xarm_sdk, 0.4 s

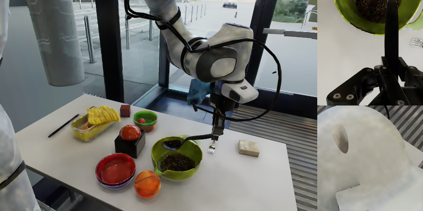R 476 -296 185, 3 1 -100, 98 17 3, 20. Camera -87 -333 596, 80 35 -50, 41 -91 2
arm.set_servo_cartesian([476.2, -296.3, 185.1, 178.2, -0.3, 100.0])
arm.set_gripper_position(196)

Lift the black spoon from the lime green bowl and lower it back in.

arm.set_servo_cartesian([464.7, -292.2, 187.7, 180.2, 0.2, 100.0])
arm.set_gripper_position(2)
